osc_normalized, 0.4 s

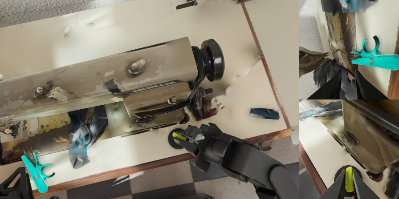R 429 -74 34, 50 63 -60, 79 -62 0, 12. L 409 307 57, 81 -4 -59, -58 7 -81, 22. Camera 371 13 677, 25 -5 -97, -19 -98 0

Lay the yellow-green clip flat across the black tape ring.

[-0.001, 0.003, -0.020, 0.000, 0.000, 0.000, 1.00, 0.000, 0.000, 0.000, 0.000, 0.000, 0.000, 0.53]
